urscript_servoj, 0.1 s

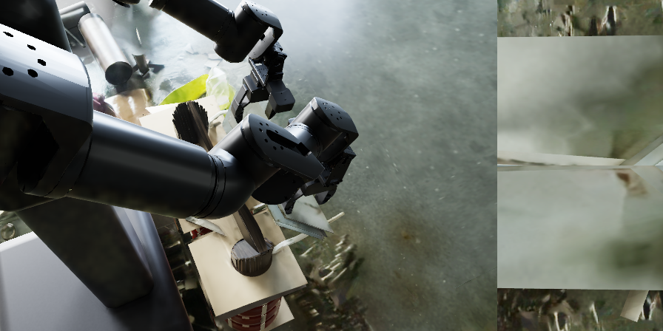R joints -51 -7 85 -40 6 34 61, 430 -125 47, -17 -1 -99, 99 -3 -17, 78. L joints -49 12 -80 -38 -12 23 -62, 434 169 37, -18 -1 -98, -98 4 17, 79. Camera 112 -522 974, 22 50 -84, 91 -41 0
servoj([-0.8904, -0.1303, 1.4805, -0.7052, 0.1083, 0.5876, 1.0656]) # right
rq_move(44) # right
servoj([-0.8621, 0.2158, -1.3972, -0.6586, -0.2112, 0.3980, -1.0764]) # left
rq_move(43) # left

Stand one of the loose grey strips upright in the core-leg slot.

servoj([-0.8878, -0.1340, 1.4801, -0.7030, 0.1051, 0.5933, 1.0654]) # right
rq_move(45) # right
servoj([-0.8653, 0.2151, -1.3982, -0.6594, -0.2115, 0.4010, -1.0794]) # left
rq_move(44) # left
